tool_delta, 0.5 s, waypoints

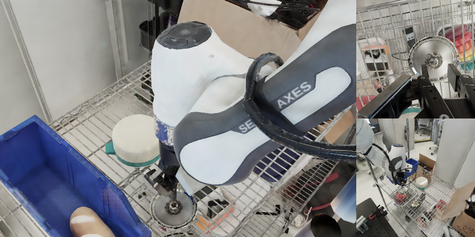R 2 614 392, -2 100 -2, -79 -3 -62, 33. Camera 718, 0 73 68, 100 0 0

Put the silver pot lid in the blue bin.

R495501511503500488501
